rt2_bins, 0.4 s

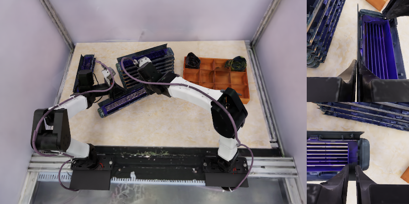R 331 41 150, 60 35 -72, 51 -86 2, 11. L 326 160 131, 42 -86 -29, -83 -49 27, 4. Camera -184 -40 956, 48 6 -88, 3 -100 -6

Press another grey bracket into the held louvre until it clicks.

0 128 128 127 128 128 129 241 128 128 128 127 129 128 255
